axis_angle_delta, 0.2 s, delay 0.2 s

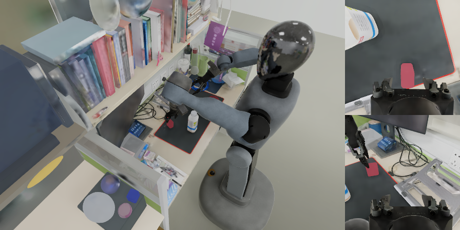R 479 -193 139, 46 64 -61, 82 -57 0, 67. L 483 67 73, 21 -7 -98, 36 93 1, 66. Camera 7 793 1158, 35 -54 -76, -84 -54 0

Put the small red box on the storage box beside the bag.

right position: 0.0 0.0 0.0; rotation: 0.52 0.83 0.19 0.1; gripper: 6.8
left position: 0.9 -0.4 -4.3; rotation: -0.58 0.44 0.69 0.6; gripper: 6.3
